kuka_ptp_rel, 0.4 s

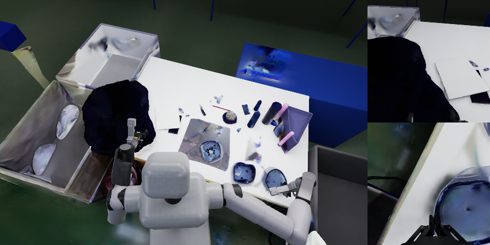R joints -70 58 50 -74 -27 -46 56, 84 -651 34, 2 4 -100, 99 12 3, 2. L joints 8 17 1 -124 -23 60 7, 468 229 174, 80 -10 -60, -13 -99 0, 70. Camera -143 -33 1335, 50 -2 -87, -4 -100 0

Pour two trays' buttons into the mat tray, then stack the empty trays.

R: PTP_REL {A1 2.83, A2 -0.18, A3 -1.40, A4 1.70, A5 -5.57, A6 -1.81, A7 -1.59}
R: GRIP(0.0)
